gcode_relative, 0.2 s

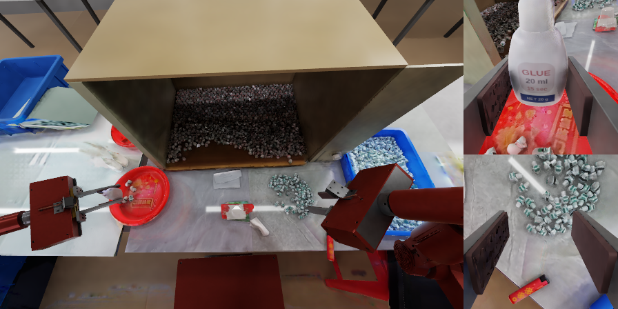R 448 -274 143, 20 18 -96, 67 -74 0, 46. L 506 292 115, 36 -88 -31, -93 -32 -17, 36. Base. Camera 375 -52 589, 45 0 -89, -4 -100 -2

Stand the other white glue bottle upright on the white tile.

T1 G91 G1 X0.0 Y0.0 Z0.0 A0.0 B0.0 C0.0 S46.1
T2 G91 G1 X-2.2 Y54.0 Z-8.1 A-0.8 B1.9 C2.0 S24.8
